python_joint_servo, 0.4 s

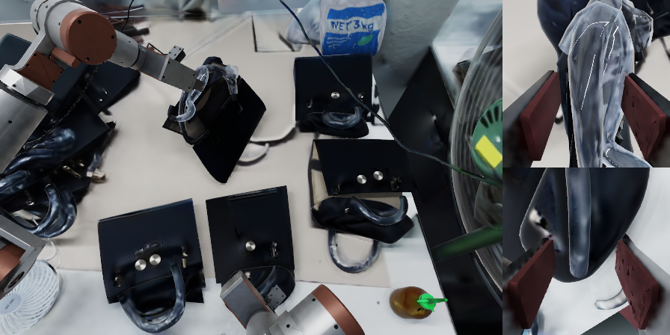R joints 120 -101 -123 -107 6 123 87, 314 -63 82, 24 11 -96, -71 -66 -25, 39. L joints -150 -102 124 -49 -32 73 -3, 770 89 227, 38 -42 -83, -57 -81 15, 38. Camera 292 -86 730, 45 6 -89, 3 -100 -5
right.servo_j([2.098, -1.766, -2.152, -1.869, 0.099, 2.148, 1.511])
right.gripper.move(0.039)
left.servo_j([-2.624, -1.785, 2.160, -0.863, -0.557, 1.268, -0.044])
left.gripper.move(0.038)

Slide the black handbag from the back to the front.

right.servo_j([2.171, -1.803, -2.129, -1.949, 0.125, 2.297, 1.532])
right.gripper.move(0.040)
left.servo_j([-2.628, -1.770, 2.193, -0.862, -0.588, 1.257, -0.055])
